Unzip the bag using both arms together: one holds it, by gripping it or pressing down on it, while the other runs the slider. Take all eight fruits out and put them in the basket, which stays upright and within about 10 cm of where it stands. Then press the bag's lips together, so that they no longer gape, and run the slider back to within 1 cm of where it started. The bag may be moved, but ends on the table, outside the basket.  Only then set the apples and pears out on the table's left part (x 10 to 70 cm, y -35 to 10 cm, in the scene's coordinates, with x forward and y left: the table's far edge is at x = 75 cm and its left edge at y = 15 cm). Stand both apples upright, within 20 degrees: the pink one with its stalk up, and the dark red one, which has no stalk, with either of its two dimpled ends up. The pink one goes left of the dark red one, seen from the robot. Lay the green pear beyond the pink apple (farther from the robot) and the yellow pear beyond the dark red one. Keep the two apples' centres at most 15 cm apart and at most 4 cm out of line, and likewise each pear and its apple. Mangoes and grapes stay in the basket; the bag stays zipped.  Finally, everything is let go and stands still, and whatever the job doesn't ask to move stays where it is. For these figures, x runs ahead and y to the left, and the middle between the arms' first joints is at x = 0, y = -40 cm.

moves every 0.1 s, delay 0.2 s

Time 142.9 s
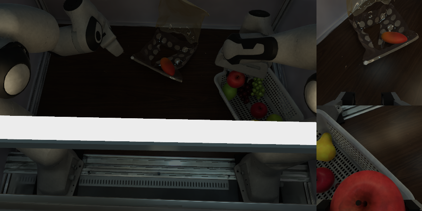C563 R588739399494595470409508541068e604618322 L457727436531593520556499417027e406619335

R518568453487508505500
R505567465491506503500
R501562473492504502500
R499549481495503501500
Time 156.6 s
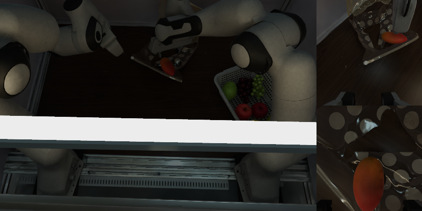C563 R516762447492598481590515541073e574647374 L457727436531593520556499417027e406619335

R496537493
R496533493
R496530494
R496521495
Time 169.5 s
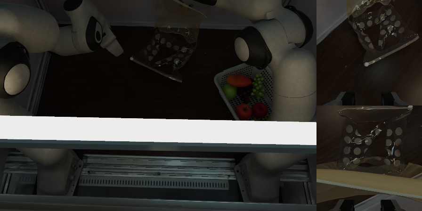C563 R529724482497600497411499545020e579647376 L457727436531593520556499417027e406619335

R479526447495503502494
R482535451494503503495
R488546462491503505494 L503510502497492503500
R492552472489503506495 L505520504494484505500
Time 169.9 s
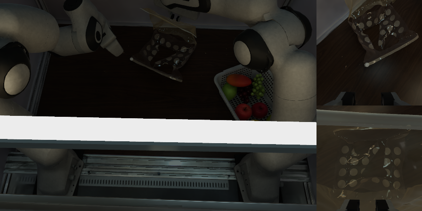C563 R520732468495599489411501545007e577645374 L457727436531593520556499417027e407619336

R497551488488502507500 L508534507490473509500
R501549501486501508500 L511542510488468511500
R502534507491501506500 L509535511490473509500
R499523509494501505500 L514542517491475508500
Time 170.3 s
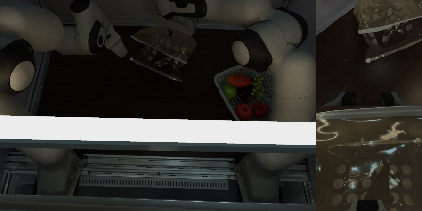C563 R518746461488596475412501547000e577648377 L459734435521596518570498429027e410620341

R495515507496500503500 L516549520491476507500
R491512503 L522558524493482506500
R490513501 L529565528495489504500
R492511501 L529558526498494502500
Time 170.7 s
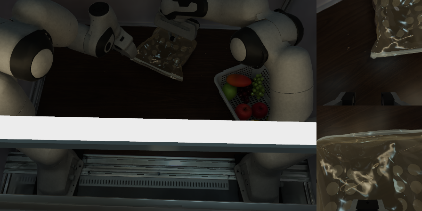C563 R519753463484594469412500548000e578654382 L462747439510599513585499447027e418625352

R494508501 L526548523499496501500
R496505502 L518530517500497500500
R496505502 L511513513
R497505501 L507502509
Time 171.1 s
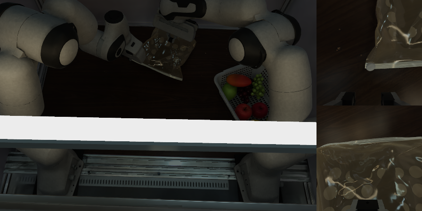C563 R518755462483593469412500547000e578655383 L469763444507599511586499450027e426632365

R497505501 L505497506
R498505501 L504497504
R498504500 L503498503
R499504500 L502498502
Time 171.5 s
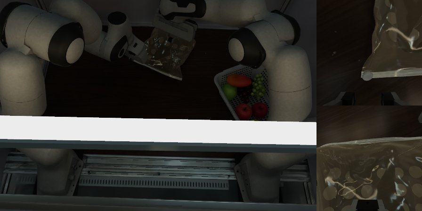C563 R517755463483594469412500547000e577656383 L470764445507599512587499450027e428634367

R499504500
R499504500
R499504500
R499504500
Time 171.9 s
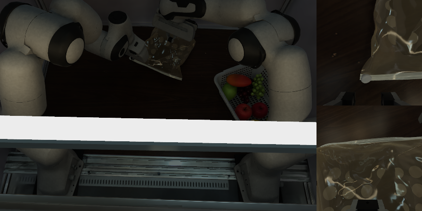C563 R517755463483594469412500547000e577656383 L471764446508599512588499452027e428634367

R499504500
R499504500
R499504500 L497503500499497501500
R499504500 L495506500499493501500
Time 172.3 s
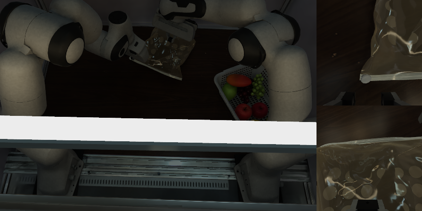C563 R517755463483594469412500547000e577656383 L471764446508599512587499452027e428634368

R499504500 L496513501499494501500
R499504500 L497518502500496501500
R499504500 L499519503
R499504500 L500518505
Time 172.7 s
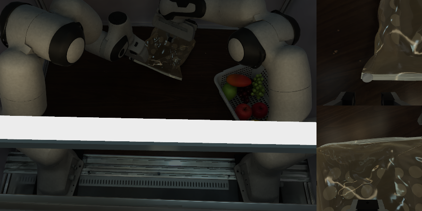C563 R517755463483594469412500547000e577656383 L470766445507599511590499456027e429635369

R499504500 L501516505
R499504500 L501515506
R499504500 L501510505
R499504500 L501506504
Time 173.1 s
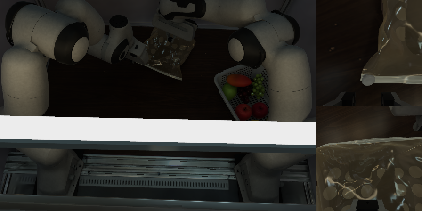C563 R517755463483594469412500547000e577656383 L470771446506599511590499457027e430638371

R499504500 L501503504
R499504500 L500501503
R500504500 L500500503
R500504500
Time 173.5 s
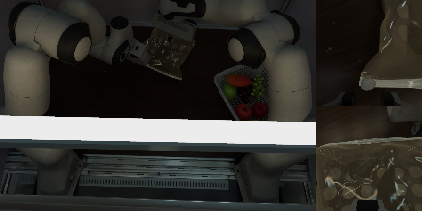C563 R517755463483594469412500547000e577656383 L470772446506599511590499457027e431639372

R500504500
R500504500
R500504500
R500504500
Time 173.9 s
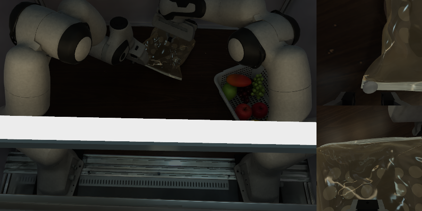C563 R517755463483594469412500547000e577656383 L470772447506599512590500457027e432639373

R500504500
R500504500
R500504500
R500504500
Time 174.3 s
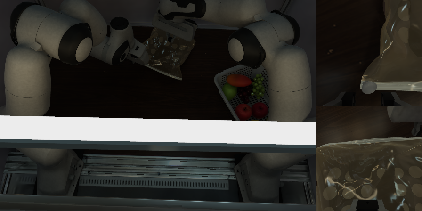C563 R517755463483594469412500547000e577656383 L470772447506599513590500457027e432639372

R500504500 L500500499500500499495
R500504500 L500500499500500499495
R500504500 L500500499500501500494
R500504499 L500500499499501500494
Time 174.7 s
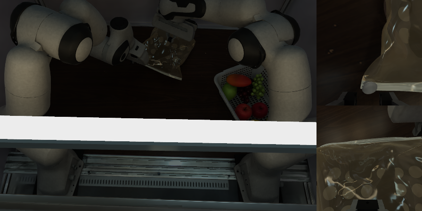C563 R517755463483594469412500547000e577656383 L470772447506599513591500458019e432639372

R500504499 L500500499499501500495
R500505499 L500500499499501500495
R500504500 L500500499499501500495
R500504500 L500500499499501500495
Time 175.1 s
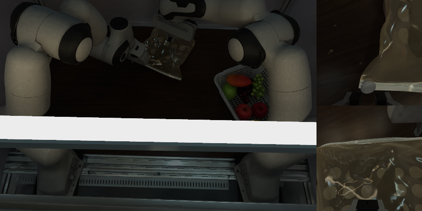C563 R517755463483594469412500547000e577656383 L470772447506599513591500458014e432639372

R500504500 L500500499499501500507
R500504500
R500504500 L512501494
R500504500 L523502489
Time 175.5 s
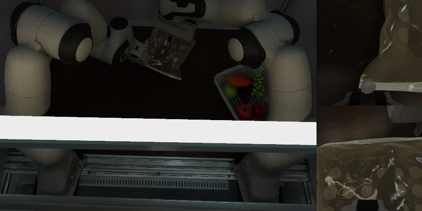C563 R517755463483594469412500547000e577656383 L470772447506599513590500457014e432639372

R500504500 L535503483
R500504500 L543503480
R500504500 L547503478
R501504500 L547504479
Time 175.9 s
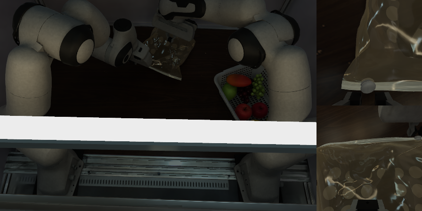C563 R517755463483594469412500547000e577656383 L478773443507599512589499455014e435640371

R501504500 L544503480
R501504500 L542503481500497502500
R501504500 L541503482500497502500
R501504500 L541503481500497502500
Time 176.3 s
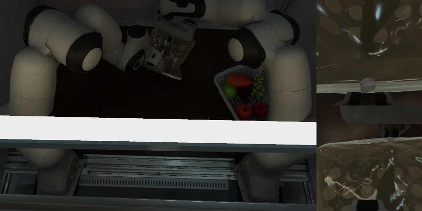C563 R517755463483594469412500547000e577656383 L492774436509599512589498455014e441641368

R501504500 L542504481500498503500
R501504500 L542504481500497503500
R501504500 L542504481500497503500
R502504500 L542504481500497503500
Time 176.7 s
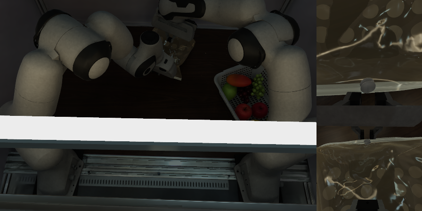C563 R517755463483594469412500547000e577656383 L505775430509599512589497454014e447643365

R502504500 L541504482500497503500
R502504501 L539504483500497503500
R502504501 L531503486500497503500
R502504501 L524503490500497503500
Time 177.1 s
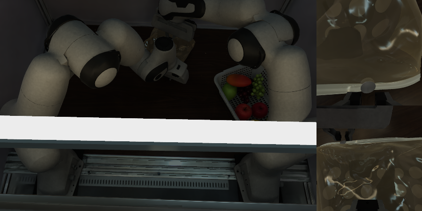C563 R517755463483594469412500547000e577656383 L518776424509599512589497454014e453646362

R503504501 L517502493500496503500
R503504501 L514502495501496503500
R503504501 L509501497501496503500
R503504501 L506501498501497503500
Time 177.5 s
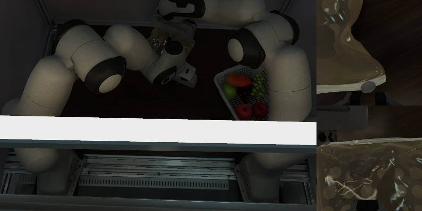C563 R516755463483593469412500547000e577656383 L525776420509599511589497454014e456648361

R503504501 L505501498501497503500
R503504501 L505501498501498503500
R503504501 L505501498501498503500
R503504501 L505501498501498503500
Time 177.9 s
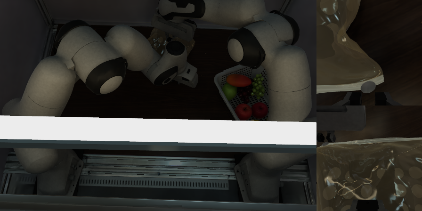C563 R516755463483593469412500547000e577656383 L525776420509599511589497455014e456648360

R503504501 L504501498501498502500
R503504501 L504501498
R503504501 L502501498
R503504501 L501501498
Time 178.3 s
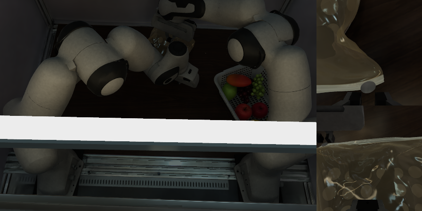C563 R516755462483593469412500547000e577656383 L526776421507599512590499456014e457649360

R503504502 L500501498
R503504502 L500501497
R503504502 L500501498
R503504502 L500501498
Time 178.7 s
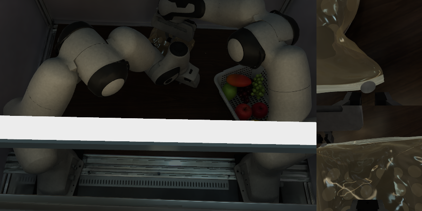C563 R516755462483593469412500547000e577656383 L526776421506599513590500457014e458649359

R503504502 L500501498
R503504502 L500501498
R503504502 L500501498
R503504502 L500501498
R503504502 L500501498499500500514
R503504502 L500501498499500500514
R503504502 L500500499500500500509
R503504502 L497498505
R503504501 L495496509
R503504501 L495495510
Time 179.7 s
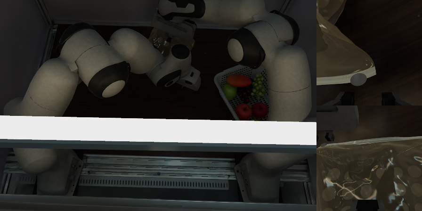C563 R516755462483593469412500547000e577656383 L527778418506599511590500456027e458649359

R503504502 L496496508
R503504501 L498496505
R503489502 L498481498
R504474503 L497466492
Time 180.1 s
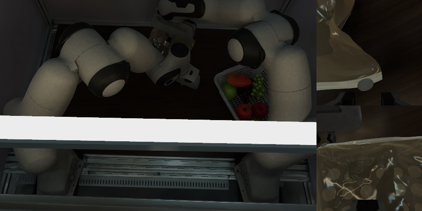C563 R516755462483593469412500547000e577656383 L526777420505599512590500457027e457648359

R510455500 L478454490497499499500
R517437497 L457448487493497500500
R538437481 L432449488489495501500
R556444465499502499500 L415453490486494500500
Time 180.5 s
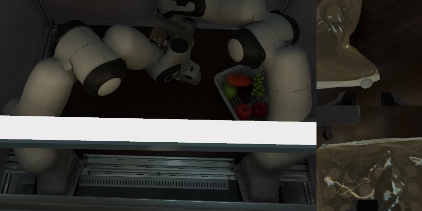C563 R516750464483594469411499546000e578653381 L524768421507599512591499459027e452643358

R572461449498501499500 L407457490485493500500
R580475436497501500500 L406459488484493499500
R582483429497501501500 L409460485484493498500
R582487427 L412460485485494498500
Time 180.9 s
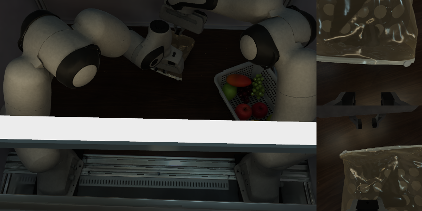C563 R530739457483593467412501547000e585642373 L499755424504600499595496468027e437632355

R581488426499501501500 L414460485485494498500
R580488425 L416460486485493497500
R579488426500501502500 L417461487485493497500
R578488426 L418462488485493496500
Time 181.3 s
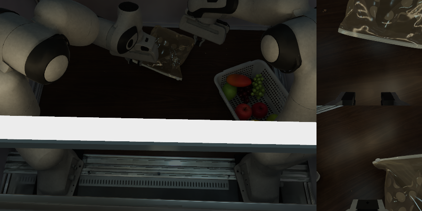C563 R551738440483592463412502547000e593631361 L473744425503599485597493477027e421624349

R577489426500501502500 L419462489485493496500
R576490427 L419463490486493497500
R574491427501501502500 L419464491486494498500
R574492427501501502500 L420463494486494498500
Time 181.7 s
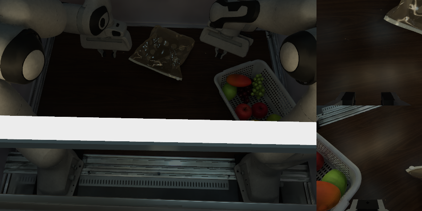C563 R572737424482590461412503547000e599623346 L446732425507595471599489489027e409621344

R572499426501501501500 L429466496487495498500
R570507426500500501500 L437469498489496498500
R553525432 L455478499491498499500
R536540441 L470485499493500499500
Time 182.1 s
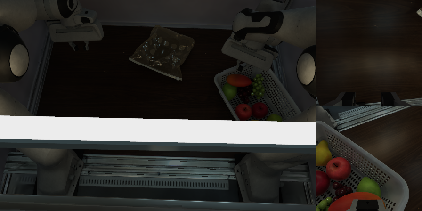C563 R592738407479589460412501548000e604620334 L422722425511591459599487500027e402620340

R520542453 L487492499496502500500
R512538462 L496497499497503500500
R507524474 L500500499498503500500
R506513482 L500501499498503500500
